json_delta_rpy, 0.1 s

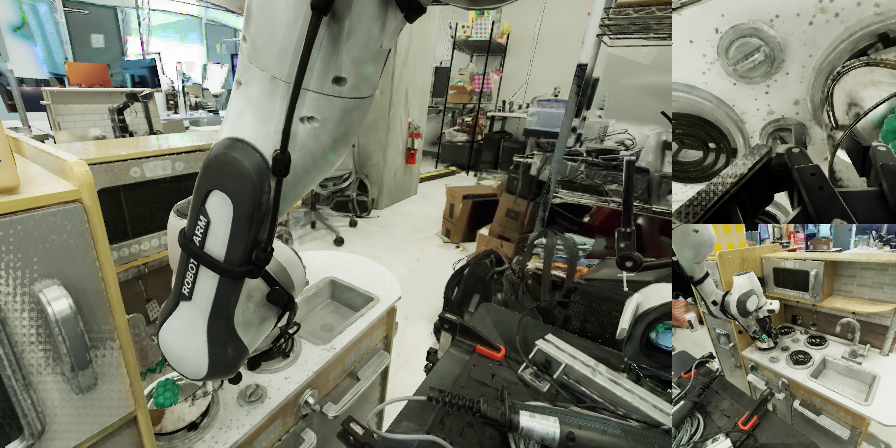R 653 152 64, 26 -7 -96, 22 98 -1, 30. Camera 191 367 529, 61 -70 -37, -75 -66 3

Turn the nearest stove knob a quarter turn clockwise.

{"arm": {"grip": 0.37}}
